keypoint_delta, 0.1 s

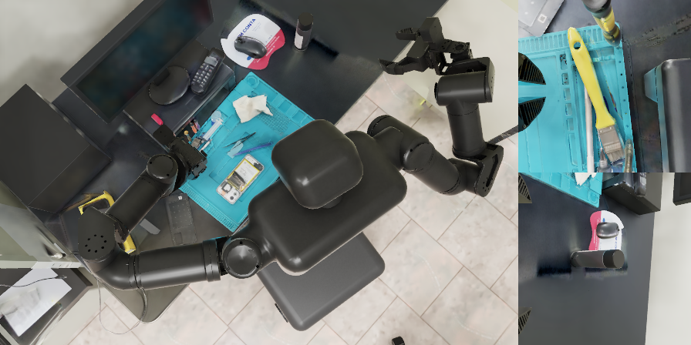R 362 1198 611, -68 59 43, 54 2 84, 94. L -194 1393 286, 1 100 0, 71 0 71, 12. Camera 1445, 0 98 20, 100 0 0

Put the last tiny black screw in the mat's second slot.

L538491509506500499489500506
